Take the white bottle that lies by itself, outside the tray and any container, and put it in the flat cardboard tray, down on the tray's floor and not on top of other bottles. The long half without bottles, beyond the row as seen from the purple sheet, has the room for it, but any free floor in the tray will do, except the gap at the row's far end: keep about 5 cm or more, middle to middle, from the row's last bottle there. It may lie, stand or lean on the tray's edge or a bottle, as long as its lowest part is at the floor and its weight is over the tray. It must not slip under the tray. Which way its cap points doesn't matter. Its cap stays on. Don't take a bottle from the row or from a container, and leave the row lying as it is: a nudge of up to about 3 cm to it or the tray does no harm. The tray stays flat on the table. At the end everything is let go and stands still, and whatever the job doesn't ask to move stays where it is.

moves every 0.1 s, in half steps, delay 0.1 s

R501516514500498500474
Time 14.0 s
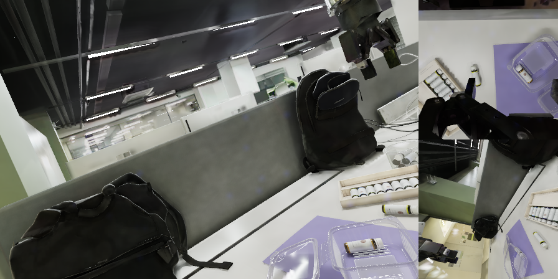C504 R594516388505600493410501455082e647426288

R503534528502496501474
R507566552502490501477
R513592570503486503486
R519616585502484501494
R521632592502482501500
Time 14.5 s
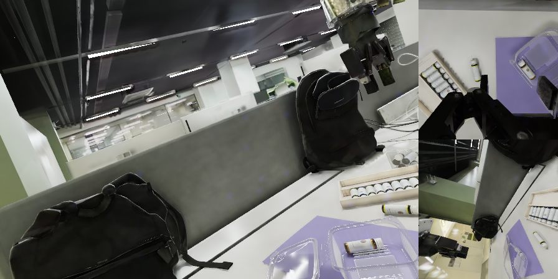C504 R594524394503600495412500452056e644425295

R519640590503480500500
R521646589503480500500
R520650580503480500500
R519652575504480501500
R517654565504480501500
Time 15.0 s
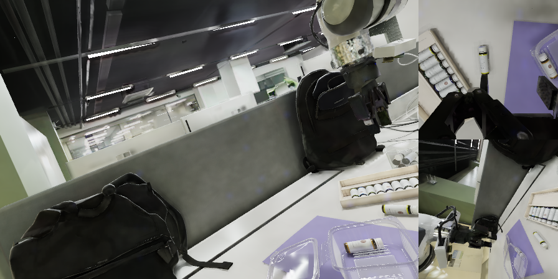C504 R596550410502600497418500443056e634423316

R513656557503480503500
R509650546502484504500
R507642539500488503500
R505620532500492503500
R503602528
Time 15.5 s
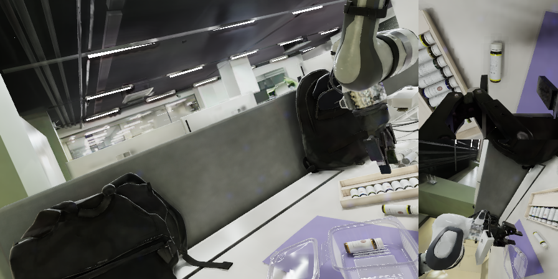C504 R598578417501600500424501436056e623429339

R500574523
R498552519
R496528515
R497512513
R497502510
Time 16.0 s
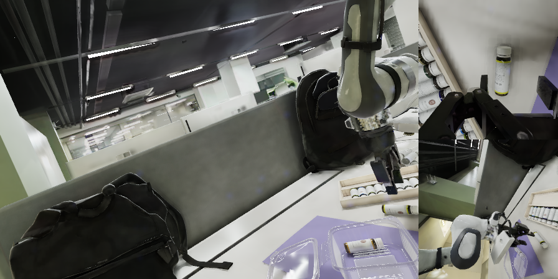C504 R599591419502600499424501434056e618435350

R498498509
R499498507
R499498507
R501498506
R499500504
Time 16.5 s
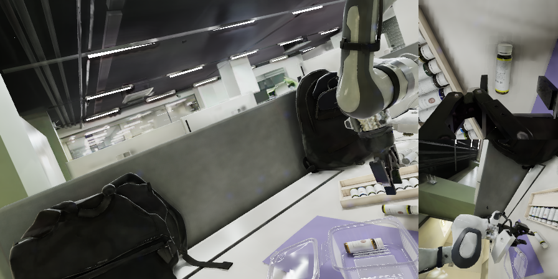C504 R599591420500600500425500434056e618435351

R499500502
hold
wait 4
R499514502
R497528503
R496546505
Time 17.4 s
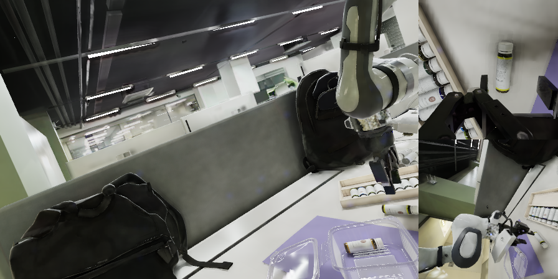C504 R598591420500600500425500434056e618436351

R496556505500502500500
R498550506
R499546507
R499538507
R498530506
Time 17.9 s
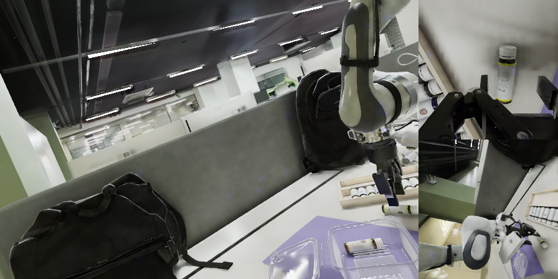C504 R598599420500600500424500435056e616440357

R499524504
R499520504
R499518504
R499520504
R499514502
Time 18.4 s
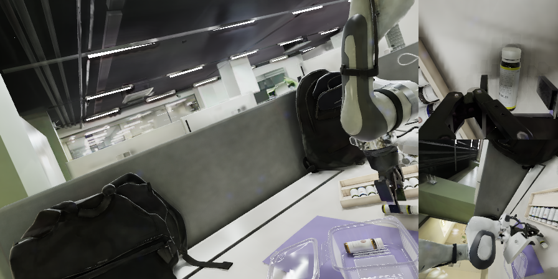C504 R598604420500600500424500435056e614444361

R499512502
R499510502
R499506502
R500504503
hold
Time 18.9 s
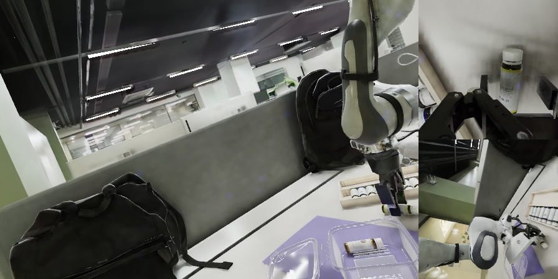C504 R598606420500600500424500435056e614445362

hold
hold
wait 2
R500500500500500500460
R500500500500500500460
R500500500500500500460
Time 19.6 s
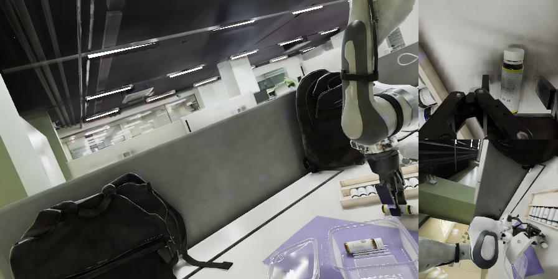C504 R598606421500600500424500435044e614445362

R500500500500500500460
R500500500500500500465
R500500500500500500474
R501500498500500500478
R500500500500500500478
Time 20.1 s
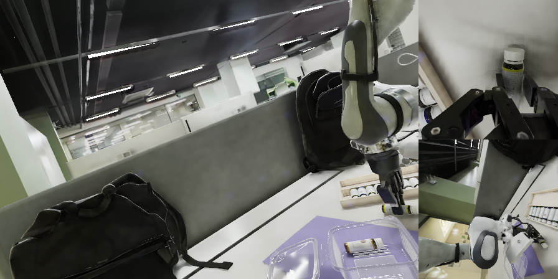C504 R598606421500600500424500435022e614445362

R500500497498500499478
R500500497
R498500499
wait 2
R500484500
R502468501
R506434512500496500490
R512402520501494498490
R525374551501482498490
R539356578500472497490
R554370611500466497490
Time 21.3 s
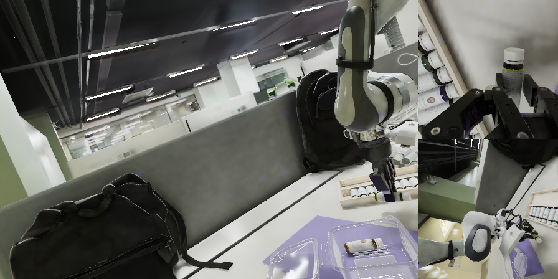C504 R599593428500600500428500430022e617441358

R565392633500464497490
R575436649500462497490
R576474657500460497490
R568518651498462496490
R559552643497464497490
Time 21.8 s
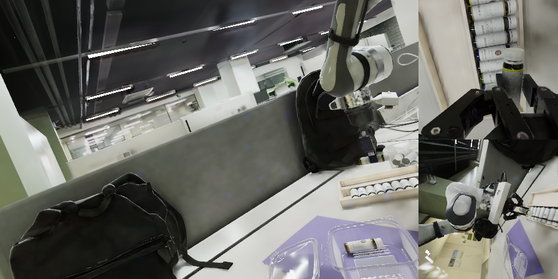C504 R611578454499600502446501416022e624441360

R539578614495474496490
R528588590497482497490
R515576558497488497490
R507560536498492496490
R502532523
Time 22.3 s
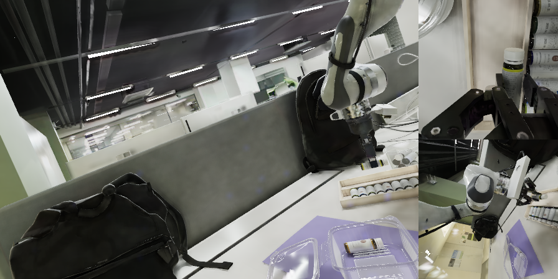C504 R617591468499600500455499411022e625453373

R500510516
R503498513
R504492508
R505494504
R504498498
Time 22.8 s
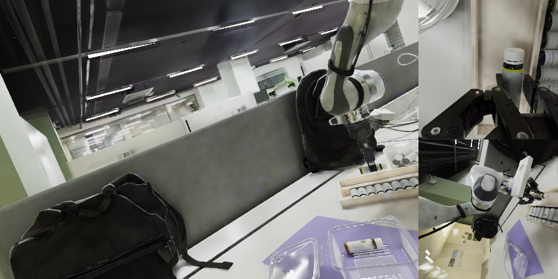C504 R616593471501600500458500409022e625457376

R504500495
R502500494
R501500496
R499500494
R498500496
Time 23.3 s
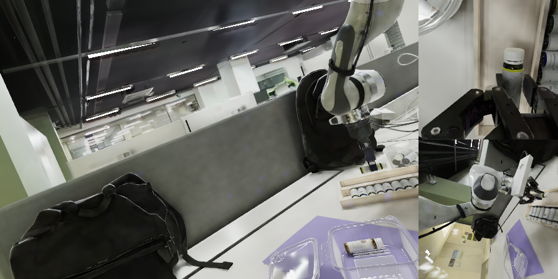C504 R617593471501600500458500409022e625457376

hold
hold
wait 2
R503510500
R503522503
R503538503
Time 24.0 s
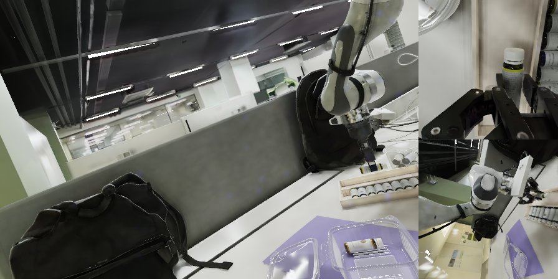C504 R617593470501600500457500410022e625457376

R503546505502502501490
R502546510
R500542516
R499534517
R496530520
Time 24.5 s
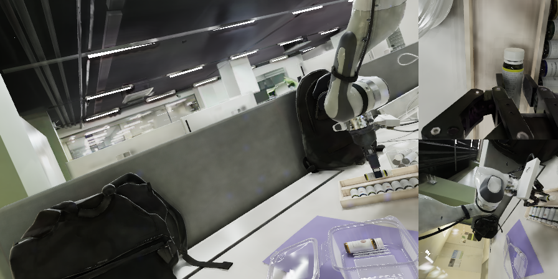C504 R618600468501600498456499410022e625460378

R496524520
R496524520
R496524520
R496522520
R498520519
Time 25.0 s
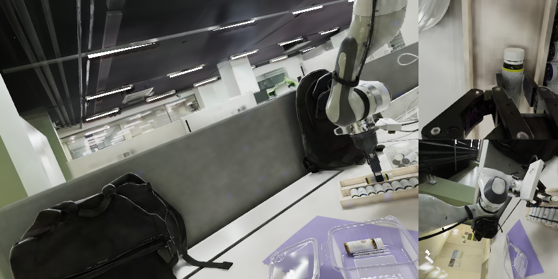C504 R618603469501600498456499410022e625462380

R498518519
R498514519
R498510519
R498508519
R498508519
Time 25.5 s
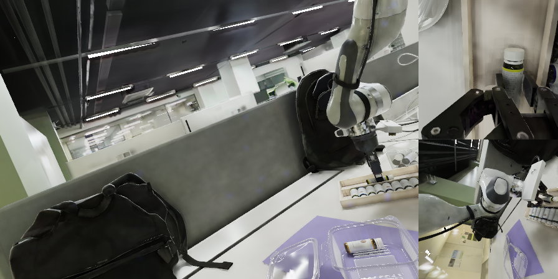C504 R618605469501600499456499410022e625463380

R497508516
R497506510
R498504506
hold
hold
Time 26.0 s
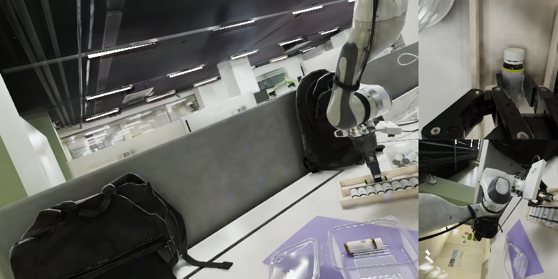C504 R617605471501600500456501410022e625464381

hold
hold
R498500499499500502518
R498500499500500500518
R498502499500498500518
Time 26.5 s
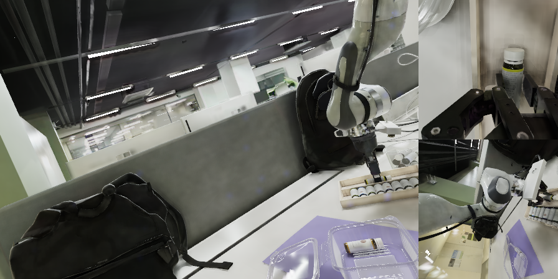C504 R617605471500600500456500410026e625464381

R500500497498498499510
hold
hold
hold
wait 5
R503486497
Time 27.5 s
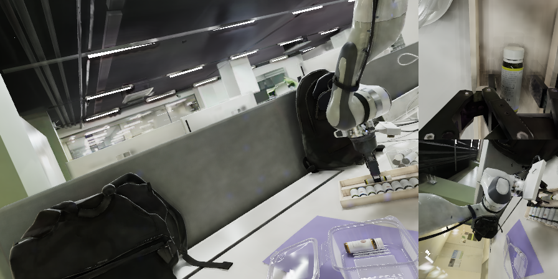C504 R617606471500600500456500410040e625464381

R503474500
R504448498
R504422498
R505390494
R505368491
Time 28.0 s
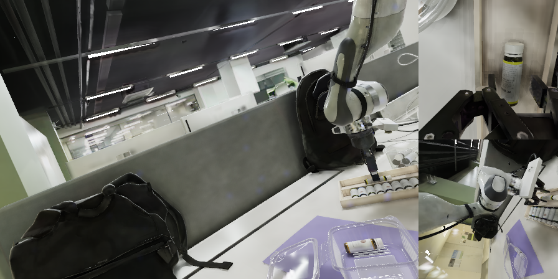C504 R617599473500600500456500410040e625461379

R504368485
R506378479
R507406475
R510432472
R510464475
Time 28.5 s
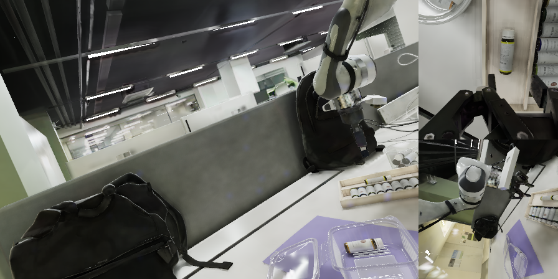C504 R616579474499600500456500410040e626452373

R510484475
R510494478
R509498479
R509496482
R508494483
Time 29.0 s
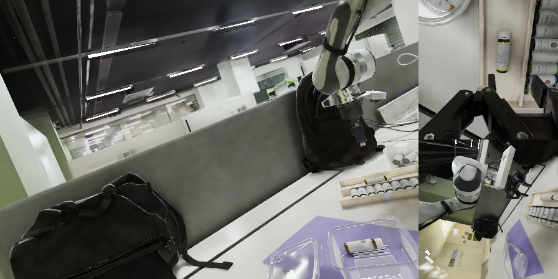C504 R616576473499600499457499410040e627450371

R507492488
R505492491
R501494496
hold
hold
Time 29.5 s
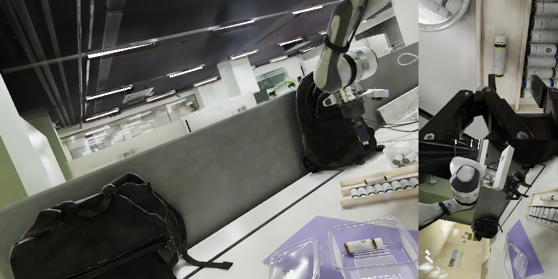C504 R617575471501600499457499410040e627448369

R499504504
R501504506
R501504506
R501502506
R499504504
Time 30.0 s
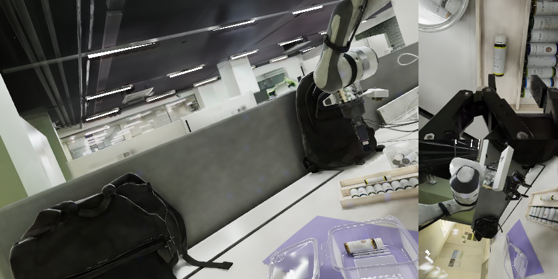C504 R617575471501600500456500410040e627448369

R499504504
R499504504
R499504504
R499504504
R499504504
R499502504
R499502504
R499500504
R499500504
R499500504
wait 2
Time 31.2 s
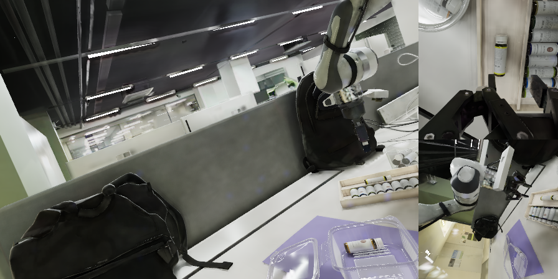C504 R617576471501600500456500410040e627448369

hold
hold
hold
hold
hold
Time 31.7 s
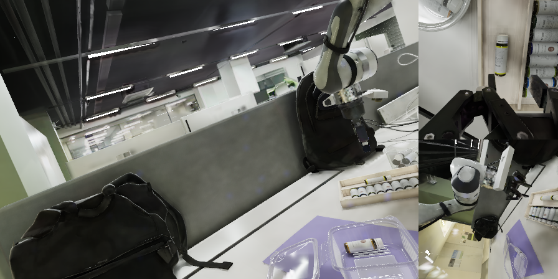C504 R617576471501600500456500410040e627449370

hold
hold
hold
hold
hold
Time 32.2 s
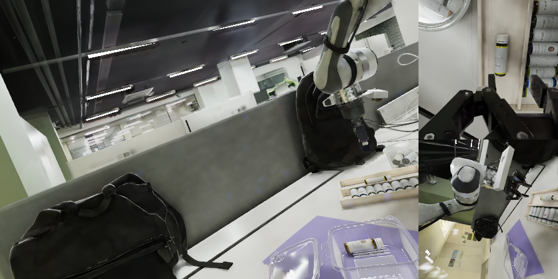C504 R617576471501600500456500410040e627449370

hold
hold
hold
hold
hold
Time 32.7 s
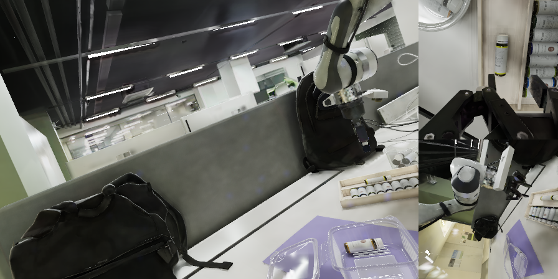C504 R617576471501600500456500410040e627449370

done
